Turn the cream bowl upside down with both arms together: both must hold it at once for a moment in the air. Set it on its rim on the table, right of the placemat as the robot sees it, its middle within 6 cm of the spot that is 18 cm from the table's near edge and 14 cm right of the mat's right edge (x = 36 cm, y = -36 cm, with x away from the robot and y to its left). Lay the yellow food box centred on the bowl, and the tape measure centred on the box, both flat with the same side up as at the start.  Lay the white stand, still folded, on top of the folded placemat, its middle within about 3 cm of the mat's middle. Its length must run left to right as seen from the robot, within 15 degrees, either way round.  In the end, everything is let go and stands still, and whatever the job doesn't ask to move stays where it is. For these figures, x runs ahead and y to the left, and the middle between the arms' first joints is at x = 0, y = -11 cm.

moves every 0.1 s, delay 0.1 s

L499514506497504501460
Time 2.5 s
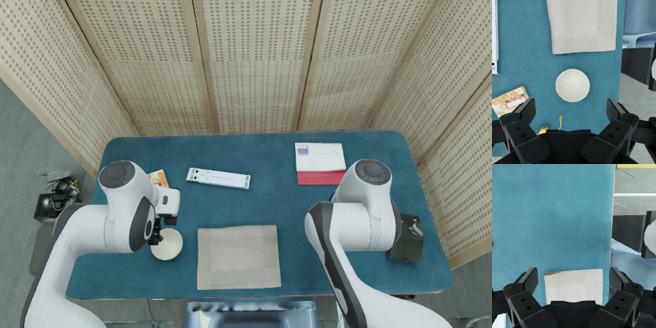C560 R562716319500600497500497400085e562630203 L437713322500600504498504400085e437631202

L499527512494508502460
L498540518491512503460
L498539518491511503463
L498543521490512503477
L497543523489513504489
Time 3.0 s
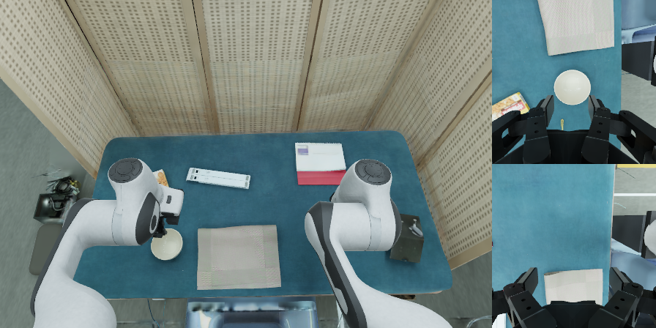C560 R562716319500600497500497400085e562630203 L437721325499600498490498400037e437628210

L496545526489515504500
L497536523491512503500
L497538523490513503500
L496540524490513504500
L496543525490515504500
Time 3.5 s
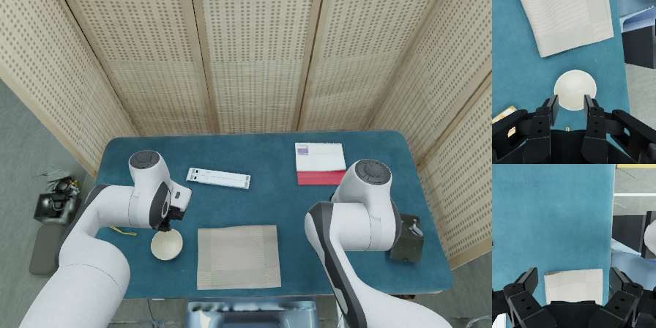C560 R562716319500600497500497400085e562630203 L437735331495599487477486404032e437623230

L497537522491512503500
L497540522491513503500
L496542522491513504500
L496544523491514504500
L497538520492512503500
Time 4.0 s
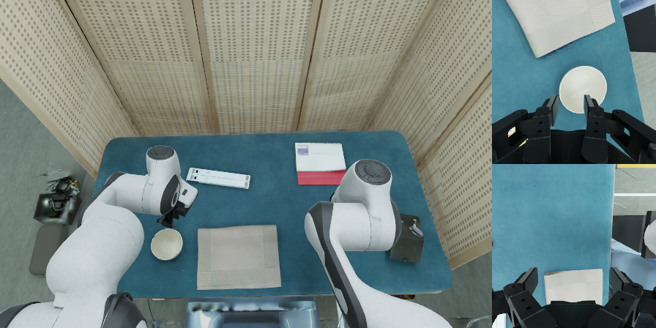C560 R562716319500600497500497400085e562630203 L436749337490597477465475410032e437624250

L497536515493510502500
L496532511495508502500
L495529507496507502500
L495525505497506502500
L495521504498505501500
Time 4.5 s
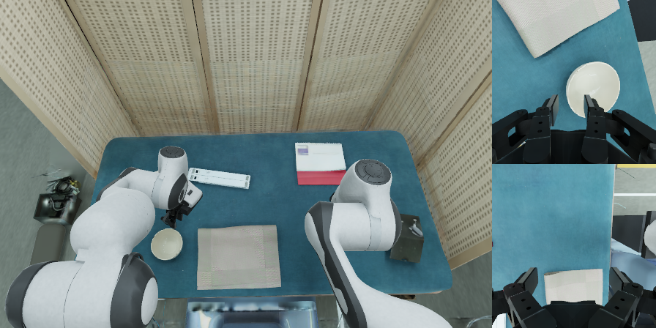C560 R562716319500600497500497400085e562630203 L435761340486595471458468415032e438627264

L496517505499505501500
L495515505499504501500
L495514504499504501500
L495514504499504501500
L495513504499504501500
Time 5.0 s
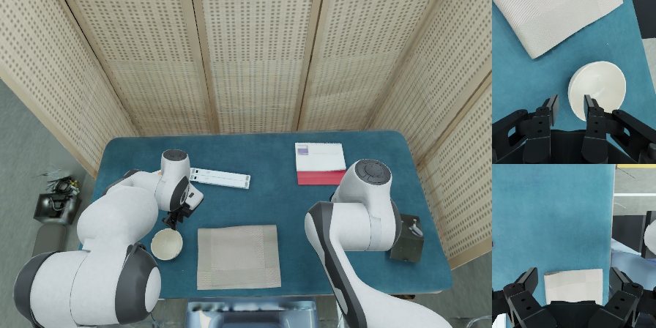C560 R562716319500600497500497400085e562630203 L435766340485594470456466417032e438628268

L495511504499504501500
L495510504499504501500
L495508504499503501500
L495507504500503501500
L495506504
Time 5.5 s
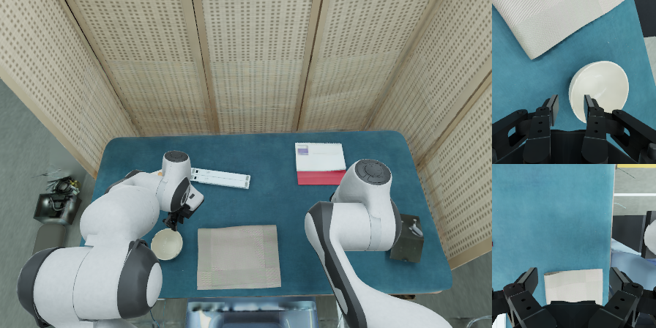C560 R562716319500600497500497400085e562630203 L434768340484594469455465417032e438629270

L495505504
L495505504
L495505503
L496505503
L497504502
L499502502
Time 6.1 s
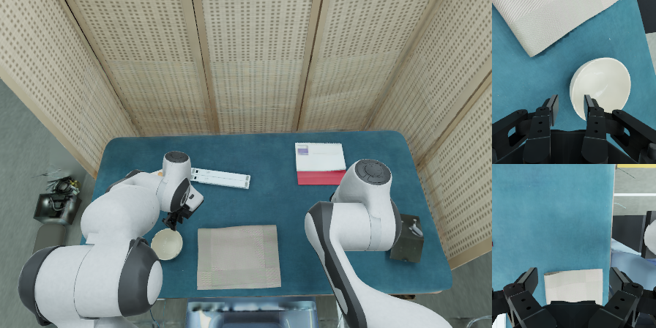C560 R562716319500600497500497400085e562630203 L433769340483594470454465418032e438629271

hold
hold
hold
hold
hold
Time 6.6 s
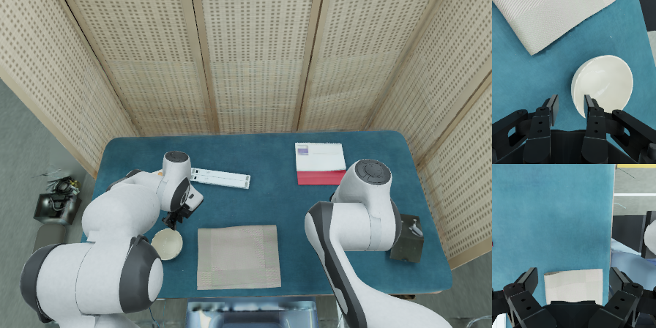C560 R562716319500600497500497400085e562630203 L433769341483594470453465419032e438630272

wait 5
L497512494
L494522491
L493530489
L494533488
L495530489
L497522492
L497517494
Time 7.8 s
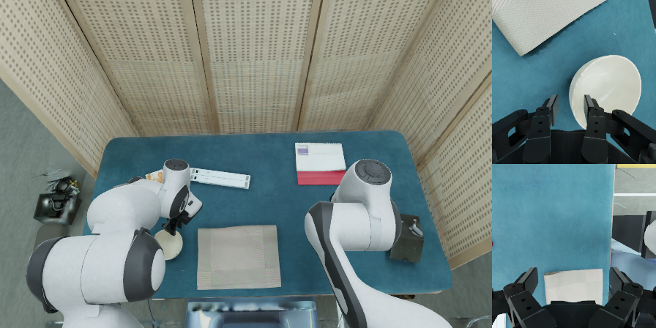C560 R562716319500600497500497400085e562630203 L431778338483594469453465419032e438632276

L498513495
L498512495
L498513495
L498513494
L498514494
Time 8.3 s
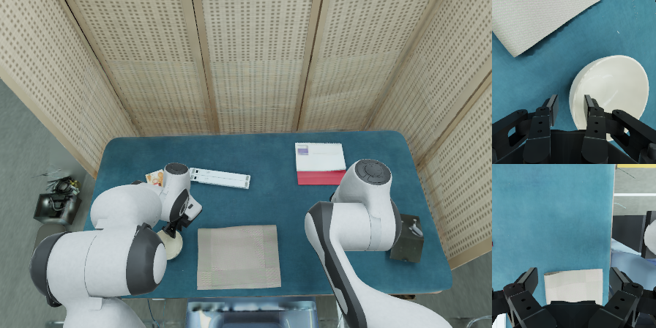C560 R562716319500600497500497400085e562630203 L430782337483594469452465420032e438633279

L498512495
L498509496
L499506497
L499504497
L500504498
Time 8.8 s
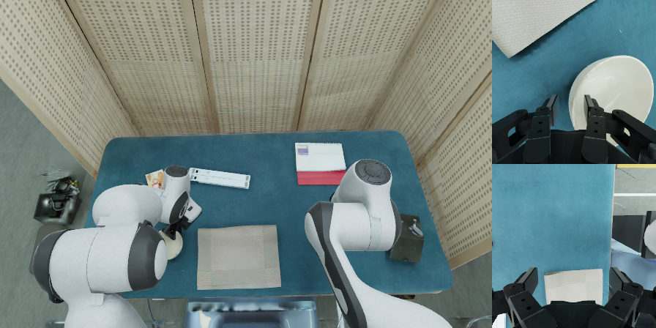C560 R562716319500600497500497400085e562630203 L430784336483594469452465420032e438634280

L500503497
L500503498
L499502499
L499501500
hold
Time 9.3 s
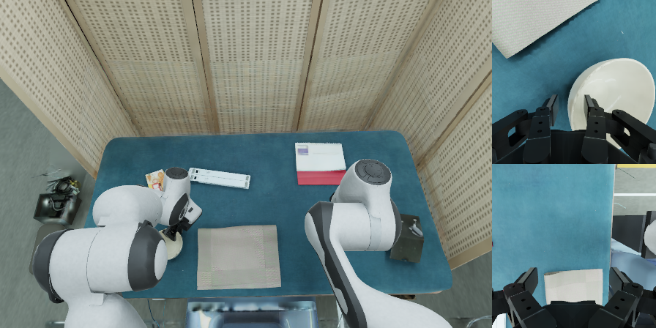C560 R562716319500600497500497400085e562630203 L430785336483594470454465419032e437634280

hold
hold
hold
hold
hold
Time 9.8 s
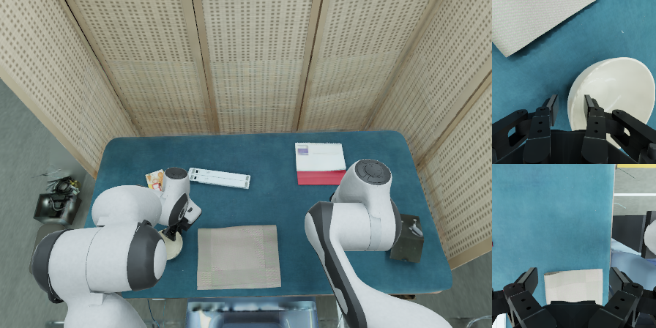C560 R562716319500600497500497400085e562630203 L430785336483594470454465418032e437634280

hold
R500500500500500500482 L500500500500500500468
R500500500500500500482 L500500500500500500468
R500500500500500500482 L500500500500500500470
L500500500500500500484
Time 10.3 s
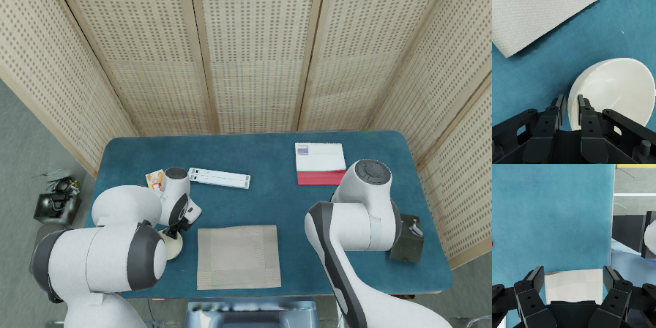C560 R562716319500600497500497400069e562630203 L430785336483594470454465419011e437634280

L500500500500500500494
L500499500500500500493
R493503502495505505500 L500485500500500500493
R487507505490510510500 L500471500
R483509506487513513500 L504457501500500497493
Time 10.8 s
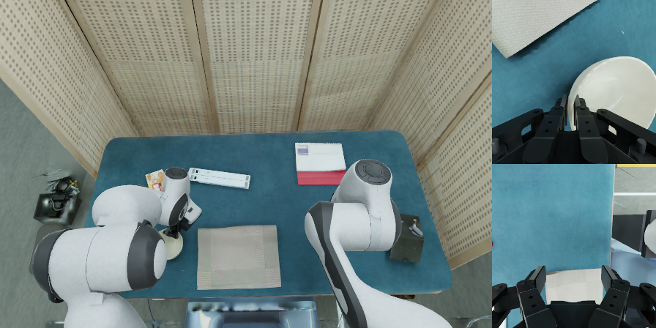C560 R561717319498600497499497400067e562630204 L430785336483594470454465419007e437634279

R483510509485513514500 L508445501499500494493
R484511510485512513500 L512441500499500491493
R482511511484514514500 L522444500499500484493
R479511511482515515500 L531450500499500478493
R477511511481516516500 L537459501499501474493
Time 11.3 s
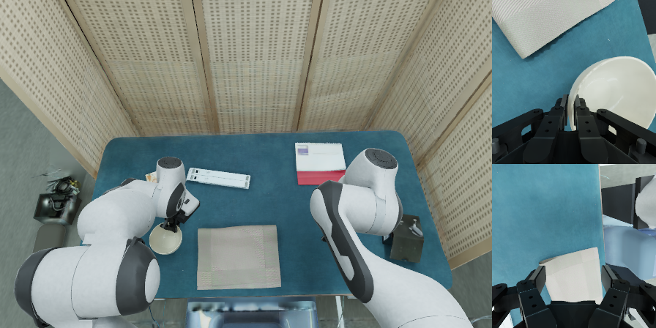C560 R555720321481597485485482403067e563626215 L433770338490595470452469418006e437629270

R477511512481516517500 L539466502499501472495
R477511513480517517500 L541471503499502471500
R477511513480517517500 L541473503499502471500
R477511513480517517500 L542472504499502471496
R477511513481516517500 L543471505499502471496
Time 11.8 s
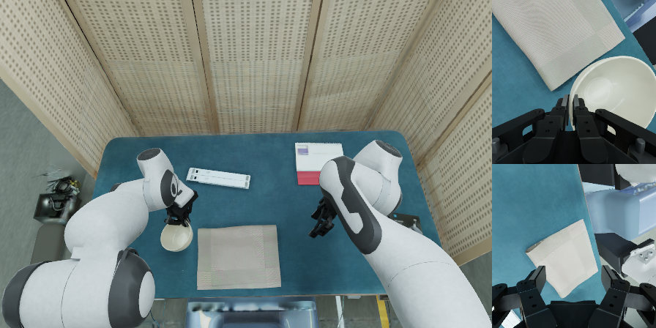C560 R547723324458586472472459413067e564623230 L445761339520593470445486418004e436627265

R477511513481516517500 L544470506500502471496
R477510513481516517500 L544470507500501470496
R477510513481516517500 L544470508501501470496
R477510513481516517500 L544471509501502469496
R478510513481516517500 L544472510501502469496
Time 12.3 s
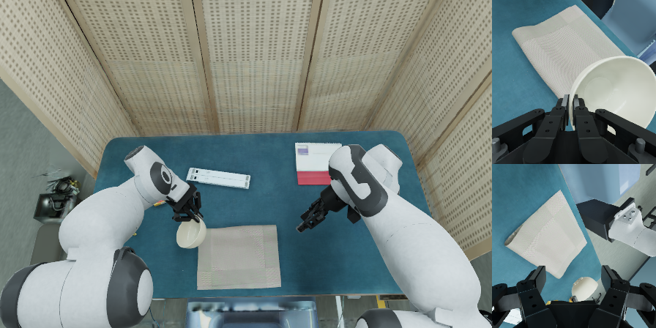C560 R539727327435569467467436430067e565623245 L458753341548582470444503417004e435627265

R479510513481516517500 L544473512501502469496
R480510513481516517500 L544474513501501469496
R480510514481516517500 L544473514501501469496
R481510514481516518500 L544472514501501468496
R481510514481516518500 L544471514502501468496
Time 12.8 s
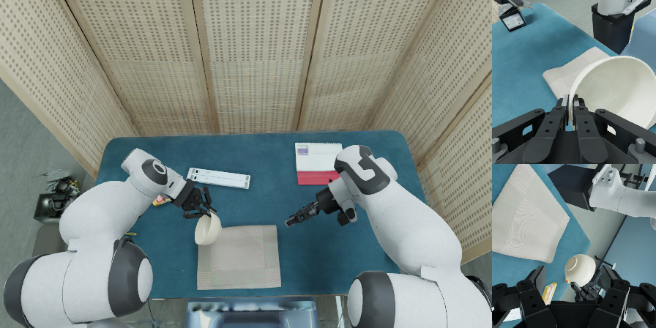C560 R530731330417547471470417452067e566625258 L471746342572562470448521417004e434629270

R482510514481516518500 L543470515502501468496
R482510513481516518500 L543470515503501468496
R482511512481516518500 L542469515503501469496
R481511511482517518500 L540469515503500469496
R478511509482517518500 L532473514503500474496
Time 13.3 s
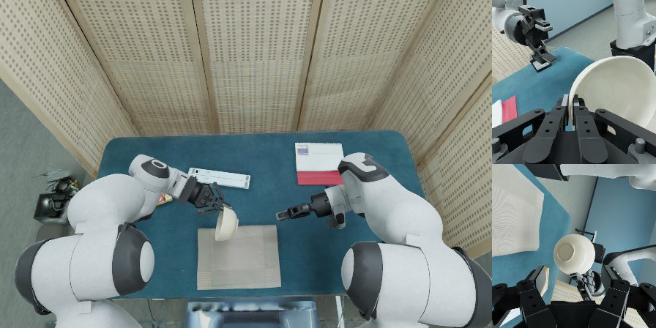C560 R522735335404521483483404478067e566630271 L486738345589533469458537417004e432633278

R476511508482517517500 L525477513503500479496
R482508505486512513500 L516481512503499485496
R482505502490508509500 L511482511504499488496
R483501502493505507500 L508482510504499490496
R482499503494504506500 L507482509504499491496
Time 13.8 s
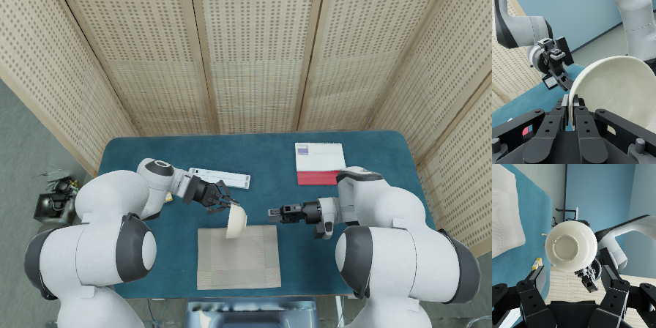C560 R516738337400506494494400493067e566633278 L491736346592523469462541418004e432636283

R483498502495504505500 L508483509503499492496
R484500501495503504500 L508484508503499492496
R486502500496503504500 L507487506503499494496
R487503500496503503500 L504493504502499496496
R486504500496503503500 L502497502
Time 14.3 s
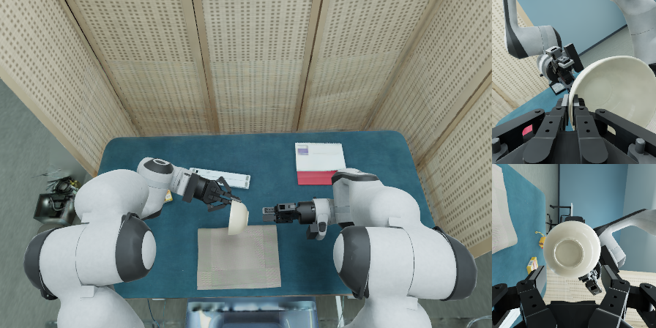C560 R511737338400503497498400496067e565634278 L492732348594518470465546418004e431636283

R487504500496503503500
R489505500496503502500
R492505499496502502500
R494505500497502501500
R496505500497502501500
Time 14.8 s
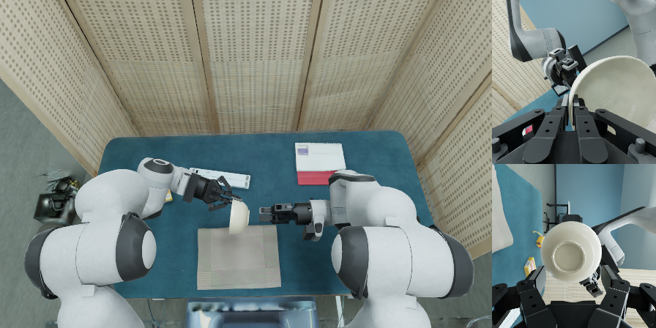C560 R508737338400501498499400498067e565634279 L492732348594517471466547418004e431636283

R496504500497502501500
R496504500497502501500
R496504500
R497504500
R498502500
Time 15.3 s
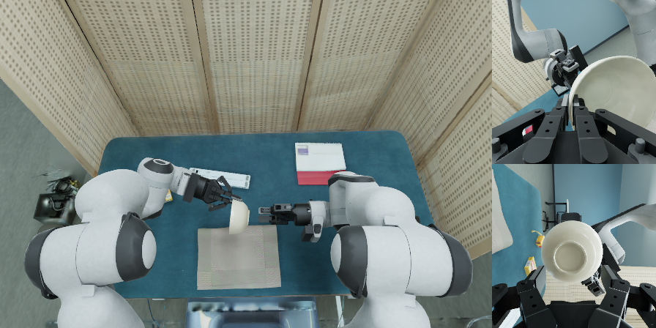C560 R507738338400500499500400500067e564634279 L492732348594517471466547418004e431636283

hold
hold
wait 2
R495500497500503501500
R490501495500506503500
R487503491501508503500
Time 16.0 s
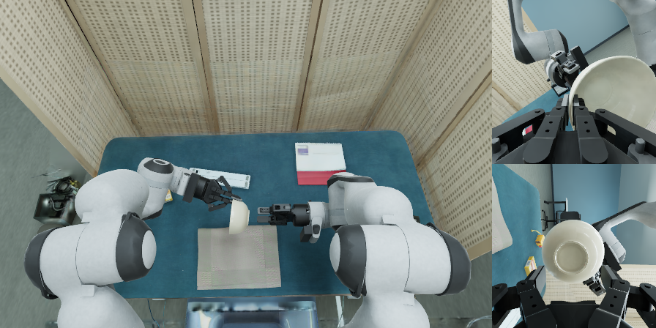C560 R506738338400499501501400501067e564634280 L492732348594517471466547418004e431636283

R487503488501507503500
R489502490503505501500
R491500493503503500500
R492498496504502500500
R491496498504501500500
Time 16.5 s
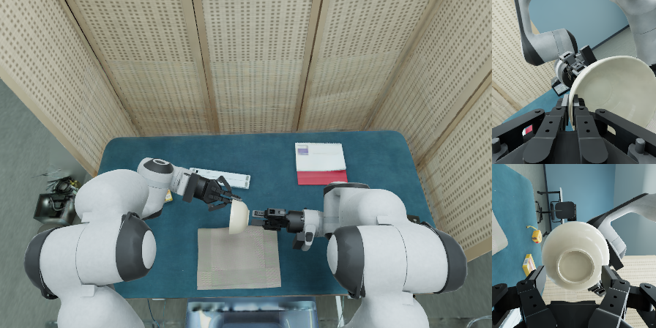C560 R502740336400495508505400504067e563634280 L492732348594517471466547418004e431636283

R491496498504501499500
R493497497504500499500
R496497496504500499500
R499496497504500499500
R500497497504501499500
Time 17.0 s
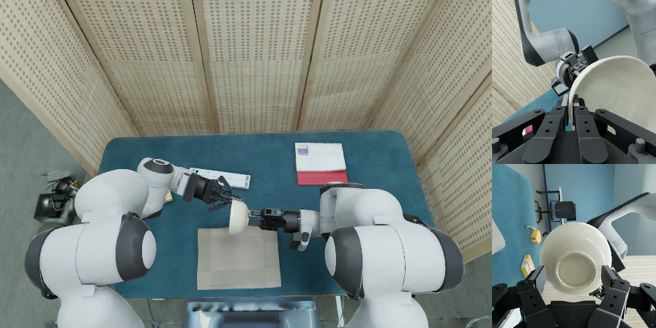C560 R499740336400495508505400504067e562634280 L492732348594517471466547418004e431636283

R500497497504501499500
R500496497504501499500
R500496497504500499500
R500496497
R500496498
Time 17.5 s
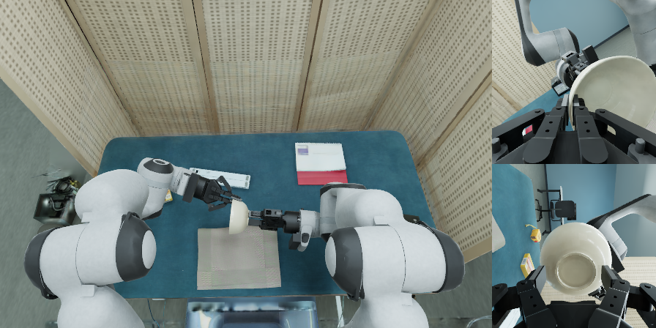C560 R499739336400495509505400500067e562634279 L492732348594517471466547418004e431636283

R500498498
hold
hold
hold
hold
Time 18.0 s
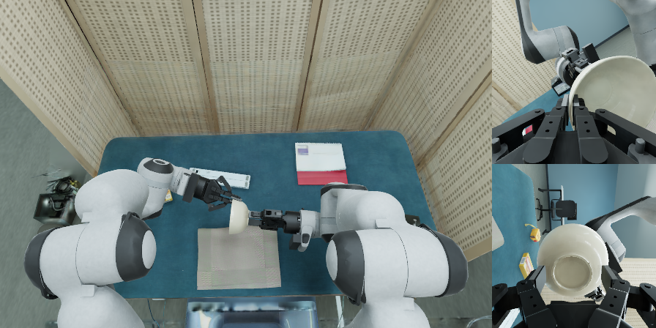C560 R499739336400496509504400499067e562633278 L492732348594517471466547418004e431636283

hold
R500501500499500501460
R500501500499500501460
R500500500499500501460
R500499501500500501460
R499499501500500501460
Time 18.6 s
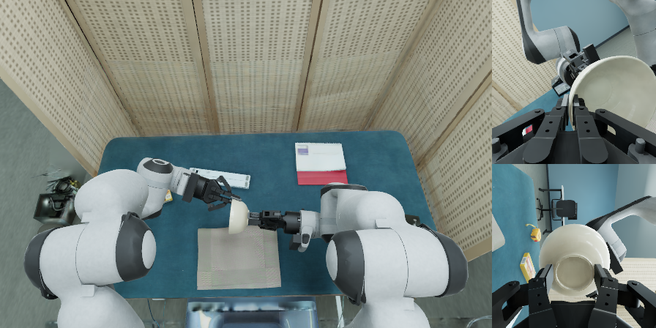C560 R499739336400496509504400499049e562633278 L492732348594517471466547418005e431636283

R500499501500500501460
R499499501500500501460
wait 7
L501502499
L501502499
L501502499
L501502499
L501502499
L501502499
L501502499
L501502499
L501502499
hold
L500501499500501500540
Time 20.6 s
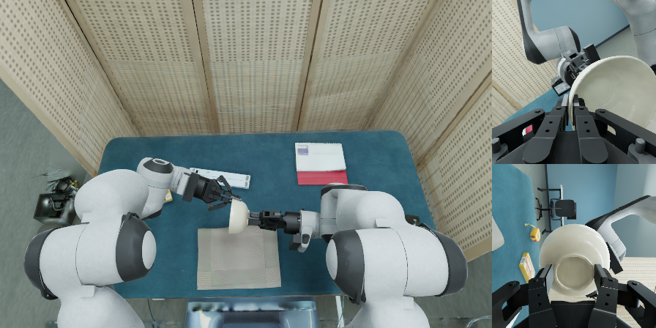C560 R500739336401495509505400500049e562633278 L492732348594517471466547418005e431636283

L500501499500501500540
L500501499500501500540
R502502501 L498501500500500500540
R505504502 L494500502500499500540
R505504502 L493500502500499499540
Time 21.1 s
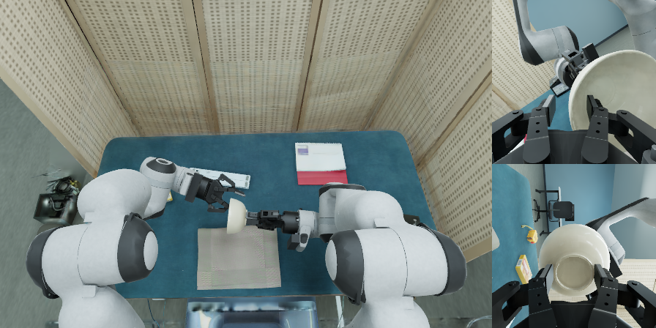C560 R498738335401494508506400499049e562633278 L494732348594518470465547419044e432636283

R505504502 L493500502500499499535
R505504501 L494499501500499499524
R504503501 L495499500500500499512
R502503500 L498499499
hold
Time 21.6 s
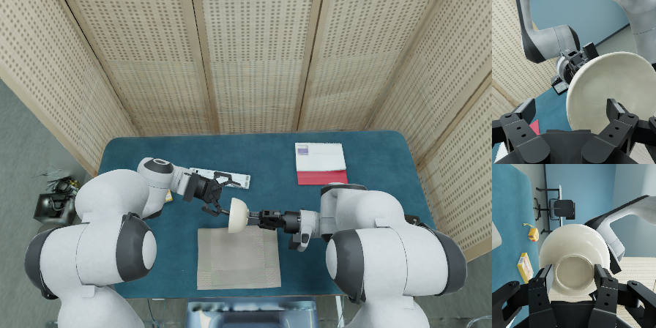C560 R499738336401495510505400500049e562634278 L492732349594518471466547418085e432636283

L501499498
L501499498
hold
hold
hold
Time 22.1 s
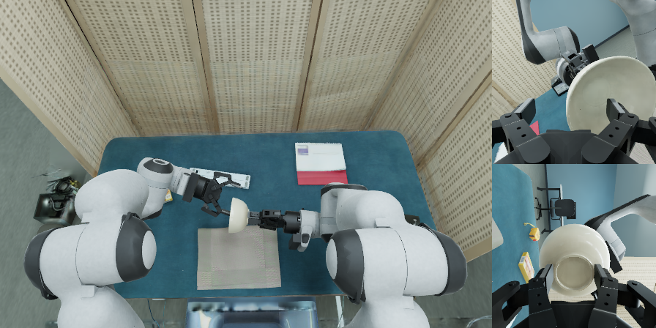C560 R499739336401495510505400500049e562633278 L492732348594517471466546418085e431636283

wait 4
R514503497499499495490 L486500506501500501500
R528506495499499490490 L472499511501500502500
R542506494499499486490 L459497517502500503500
R539499497499500488490 L463496517
R537495498499500485490 L466500518502501504500
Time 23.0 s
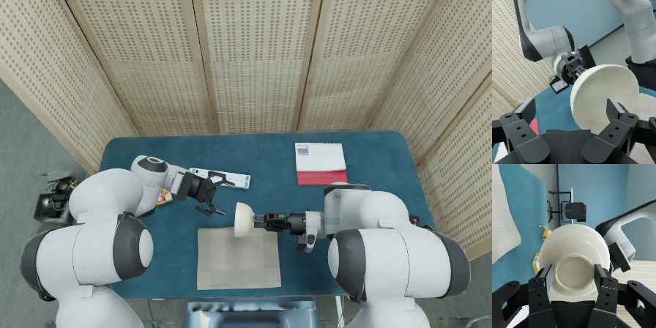C560 R506744335400505508495400499049e563633277 L485732349593520470464547419085e430636283

R534496496498500480490 L470506518503502507500
R532498494497500476490 L471511519505503510500
R533497492497501474490 L470513520506503511500
R532497489497501474490 L468515522507503513500
R532498487497501474490 L468517524508503514500
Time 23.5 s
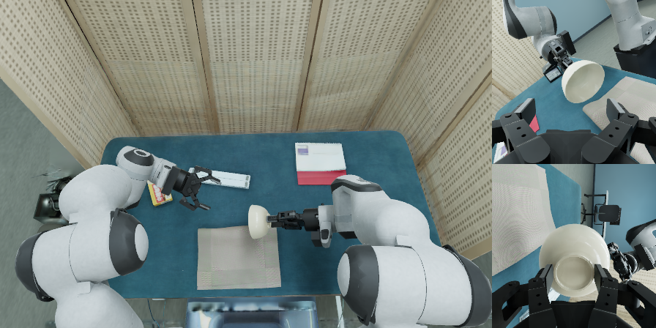C560 R519748336406532505468405499049e565628267 L473734354590530468457548423085e427637284

R531500486497502474490 L468518524509503515500
R530501486497502474490 L469519525509503515500
R529503486497502474490 L469519524509503515500
R528503486497502474490 L469520524510503515500
R528504486497502473490 L470520524510504516500
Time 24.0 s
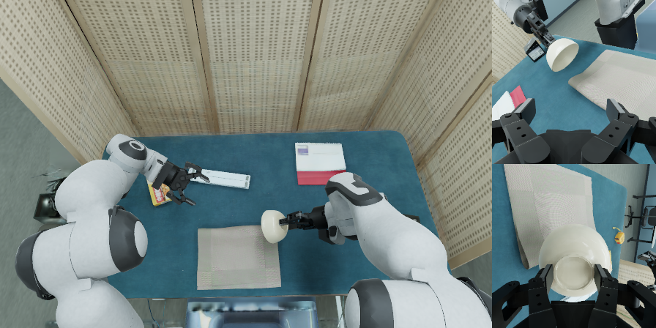C560 R533753334425566503434425499049e564624253 L459741360580551468443546431085e426638285

R529504486498502473490 L470521524510504516500
R529505487498502473490 L471520525510504517500
R530506487499502473490 L472520525510504517500
R531507487499503473490 L472520525510504517500
R532508487499503474490 L472520525510504517500
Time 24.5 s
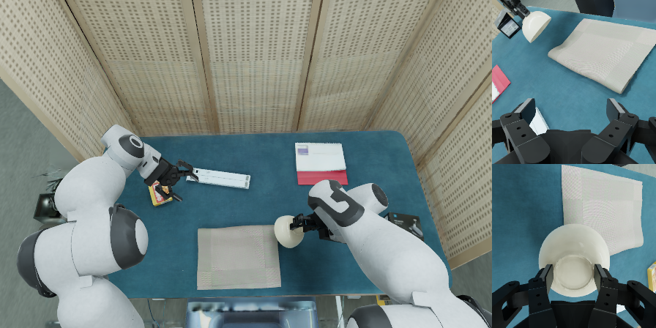C560 R543757333450586500414450498049e563623247 L447748365567567470432541439085e426639286

R534510487500503474490 L472519525511504516500
R535512487500503474490 L471519525511503516500
R536517487500503473490 L470519525511504517500
R536521488500504473490 L468520525511504518500
R529530490501504479490 L466521527512504519500
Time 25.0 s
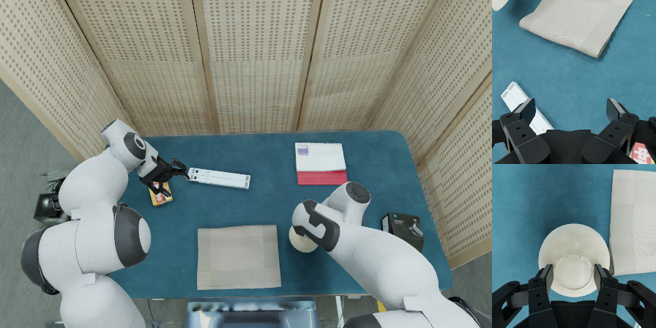C560 R556764330487599499401487496049e561623247 L434756372548584476420531449085e427640288

R521538492501504486490 L465522528512504520500
R514537494500504492490 L471518524511503517500
R510532496499504496490 L472519522511504517500
R507524498499505498490 L470520522511504517500
R505516500500505499490 L473518519510503516500
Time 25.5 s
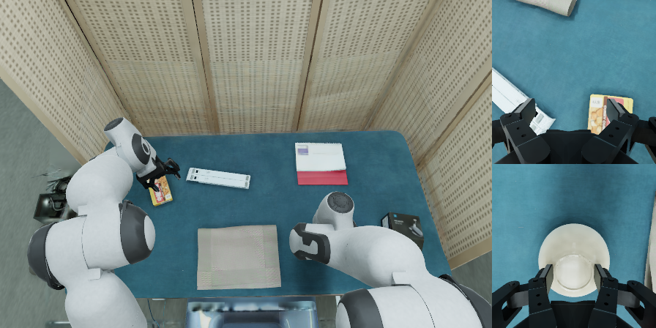C560 R561774328499600499400499495049e561624254 L422763379529594484412520457085e428641290

R504508502501504499490 L472521519510503516500
R504503503501504499490 L472521519510503516500
R504501503501504499490 L474521518510502515500
R504501502501505499490 L482515514508501511500
R504501502501505499490 L489514510506500508500
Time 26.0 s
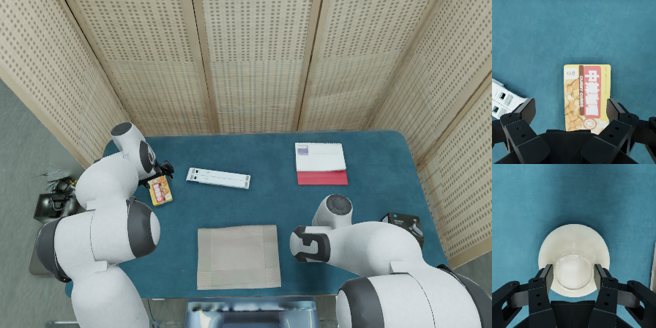C560 R561777328499600499400499495049e561625258 L411772385510599493407507464085e429644293

R504501502501505500490 L493513508505499506500
R503501502501503500490 L494512508505499506500
R502501501 L495511507505498505500
L496509507504498505500
L497508506504498504500
